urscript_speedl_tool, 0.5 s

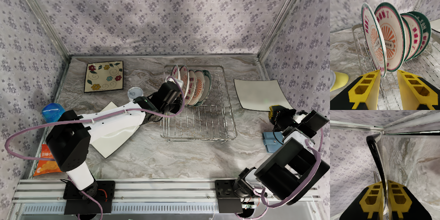R 454 716 415, -11 43 90, 5 90 -43, 4. L 41 696 455, 39 65 65, 89 -9 -44, 31. Camera 852, -1 87 50, 100 1 0

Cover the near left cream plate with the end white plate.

speedl(in_tool([-0.005, 0.091, 0.040, -0.02, -0.01, 0.02]), a=5) # right
rq_move(255) # right
speedl(in_tool([-0.003, -0.002, 0.023, 0.01, -0.01, -0.01]), a=5) # left
rq_move(169) # left
